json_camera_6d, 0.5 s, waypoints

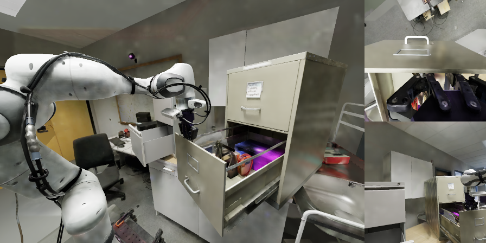R 31 102 565, 9 96 26, -49 -19 85, 30. Camera 639, -5 -97 -24
{"arm": {"position": [0.031, 0.102, 0.565], "rotation": [-0.869, 0.204, -0.451, -0.487, -0.190, 0.853], "gripper": 0.030}}

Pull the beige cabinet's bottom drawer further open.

{"arm": {"position": [-0.022, 0.112, 0.539], "rotation": [-0.867, 0.190, -0.461, -0.493, -0.186, 0.850], "gripper": 0.030}}
